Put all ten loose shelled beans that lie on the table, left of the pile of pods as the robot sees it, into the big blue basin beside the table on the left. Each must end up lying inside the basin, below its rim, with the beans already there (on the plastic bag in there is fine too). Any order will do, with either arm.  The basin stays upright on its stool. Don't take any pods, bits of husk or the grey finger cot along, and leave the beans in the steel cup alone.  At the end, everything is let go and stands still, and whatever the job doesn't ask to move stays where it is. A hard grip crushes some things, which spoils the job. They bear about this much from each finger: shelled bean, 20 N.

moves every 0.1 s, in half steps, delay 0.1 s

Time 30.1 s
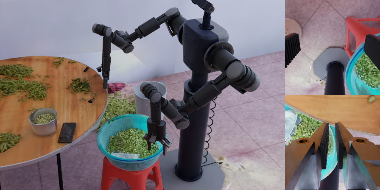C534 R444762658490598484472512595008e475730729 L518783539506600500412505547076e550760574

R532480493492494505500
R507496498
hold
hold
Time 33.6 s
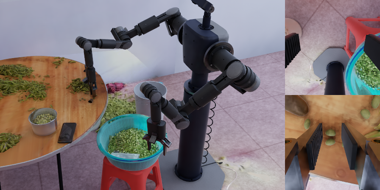C534 R421786671501600500451501587025e472722728 L518783539506600500412505547076e550760574

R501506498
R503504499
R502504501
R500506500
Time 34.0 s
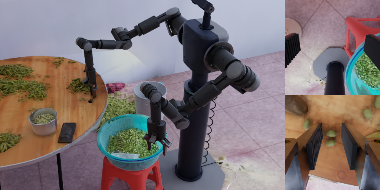C534 R421787671501600500451501587025e472723729 L518783539506600500412505547076e550760574

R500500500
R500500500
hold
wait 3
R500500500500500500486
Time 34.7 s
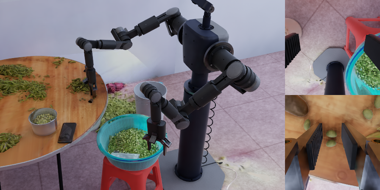C534 R421787671501600500452501587025e472723729 L518783539506600500412505547076e550760574

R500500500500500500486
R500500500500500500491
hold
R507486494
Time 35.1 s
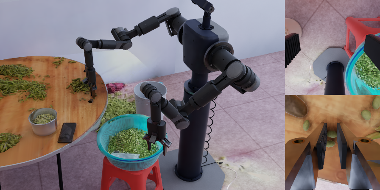C534 R421787671500600500452500587013e472723728 L518783539506600500412505547076e550760574

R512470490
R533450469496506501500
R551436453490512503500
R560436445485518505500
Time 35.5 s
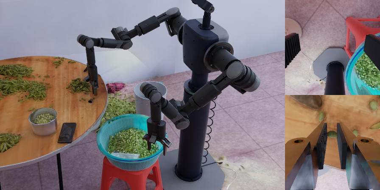C534 R426779667500600498455502589013e473722727 L518783539506600500412505547076e550760574

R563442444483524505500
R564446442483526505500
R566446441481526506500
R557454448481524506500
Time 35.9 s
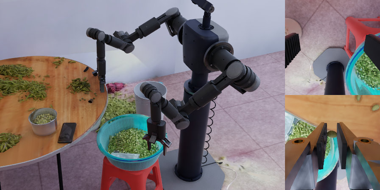C534 R440766655495599487474512596013e476727724 L518783539506600500412505547076e550760574

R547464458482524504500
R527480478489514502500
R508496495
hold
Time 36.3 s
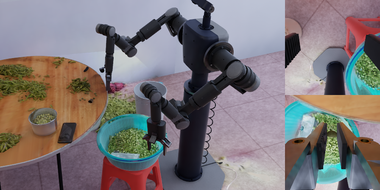C534 R448760648490597477486521597013e480732720 L518783539506600500412505547076e550760574

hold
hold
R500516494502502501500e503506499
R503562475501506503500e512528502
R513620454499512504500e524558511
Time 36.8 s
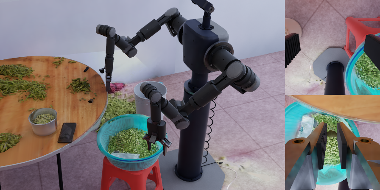C534 R447763646489597477487521597013e481734721 L518783539506600500412505547076e550760574

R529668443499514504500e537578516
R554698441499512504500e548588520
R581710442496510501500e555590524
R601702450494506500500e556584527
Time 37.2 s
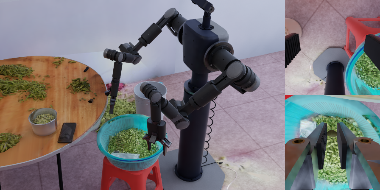C534 R454798632482595475498525597013e489749724 L518783539506600500412505547076e550760574

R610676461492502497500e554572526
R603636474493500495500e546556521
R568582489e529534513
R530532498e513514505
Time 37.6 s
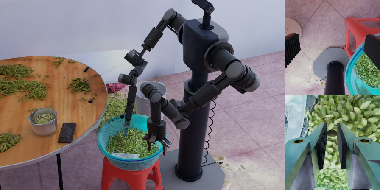C534 R474830624483594470501530595013e498763729 L518783539506600500412505547076e550760574

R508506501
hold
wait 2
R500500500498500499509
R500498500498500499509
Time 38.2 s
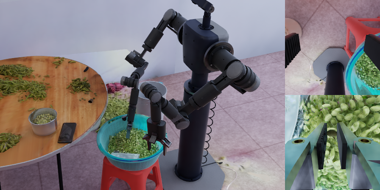C534 R476832624483594470501530595014e500764729 L518783539506600500412505547076e550760574

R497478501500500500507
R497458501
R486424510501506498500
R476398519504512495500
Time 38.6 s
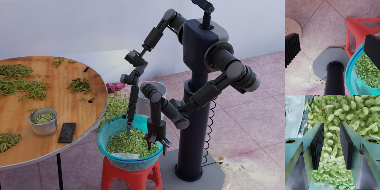C534 R476826625484594471502529596020e498762728 L518783539506600500412505547076e550760574

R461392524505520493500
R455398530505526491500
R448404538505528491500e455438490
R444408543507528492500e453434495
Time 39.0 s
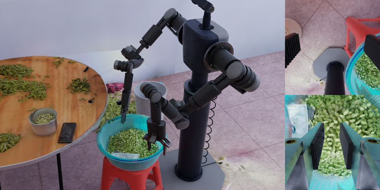C534 R469805632486597479520524595020e491752725 L518783539506600500412505547076e550760574

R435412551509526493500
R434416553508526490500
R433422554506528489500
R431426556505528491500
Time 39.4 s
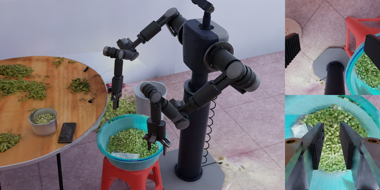C534 R457788643490599488540515590020e482739724 L518783539506600500412505547076e550760574

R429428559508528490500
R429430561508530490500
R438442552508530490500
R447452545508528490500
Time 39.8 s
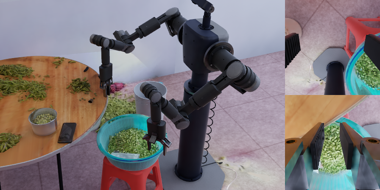C534 R443774656497600496560505580020e476726724 L518783539506600500412505547076e550760574

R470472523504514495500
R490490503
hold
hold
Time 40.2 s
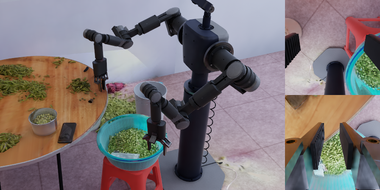C534 R437769661500600500567500574020e474720725 L518783539506600500412505547076e550760574

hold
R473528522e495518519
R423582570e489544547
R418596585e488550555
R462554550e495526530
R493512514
